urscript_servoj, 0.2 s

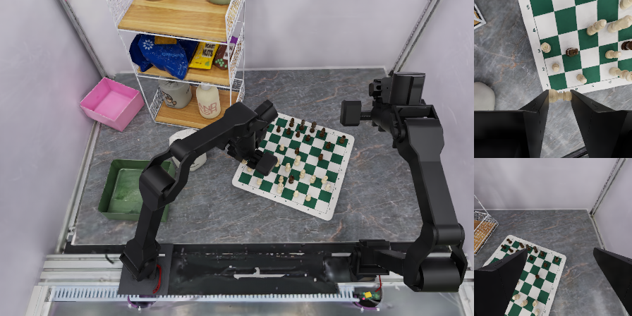R joints 0 70 75 -45 1 -1, 352 -308 293, 78 -1 -63, 0 -100 2, 86. L joints -44 120 104 -70 0 -10, 299 16 91, 4 -3 -100, -57 -82 0, 25. Camera -172 13 946, 49 3 -87, 1 -100 -3
servoj([0.0033, 1.2135, 1.3131, -0.7781, 0.0179, -0.0140]) # right
rq_move(0) # right
servoj([-0.7749, 2.0992, 1.8075, -1.2280, -0.0084, -0.1690]) # left
rq_move(180) # left

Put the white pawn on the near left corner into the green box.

servoj([-0.7749, 2.0942, 1.8615, -1.2839, -0.0084, -0.1691]) # left
rq_move(186) # left
